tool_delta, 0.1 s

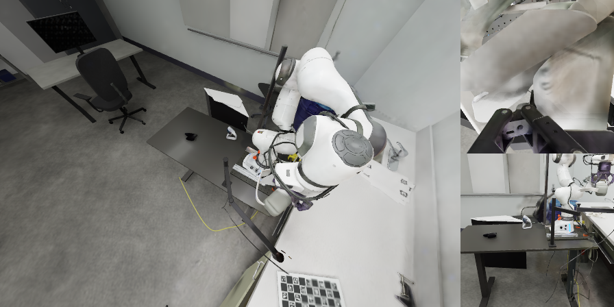R 213 534 136, -1 100 0, 57 1 -82, 69. Camera 976, 1 85 53, 100 -1 0

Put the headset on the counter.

R548547515499500477460
